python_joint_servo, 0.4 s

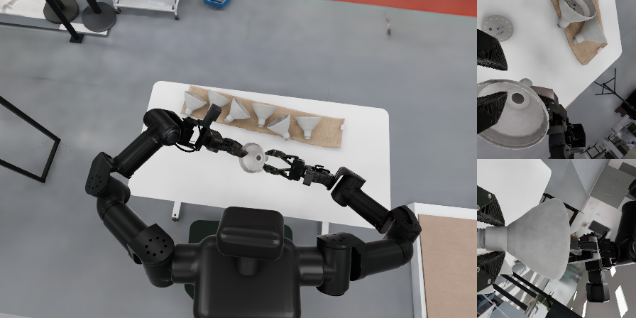R joints -28 -64 63 -100 -22 -38 16, 395 -69 213, 32 94 -9, 84 -24 49, 33. L joints -66 48 -62 -99 91 60 -25, 412 4 241, -9 -84 -54, -74 -31 60, 30. Camera 13 33 1354, 31 -1 -95, 2 -100 1
right.servo_j([-0.494, -1.123, 1.094, -1.742, -0.381, -0.655, 0.273])
right.gripper.move(0.033)
left.servo_j([-1.147, 0.832, -1.074, -1.731, 1.580, 1.052, -0.429])
left.gripper.move(0.030)

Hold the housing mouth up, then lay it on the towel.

right.servo_j([-0.490, -1.120, 1.096, -1.717, -0.398, -0.688, 0.283])
right.gripper.move(0.000)
left.servo_j([-1.139, 0.970, -1.028, -1.823, 1.704, 1.077, -0.257])
left.gripper.move(0.049)
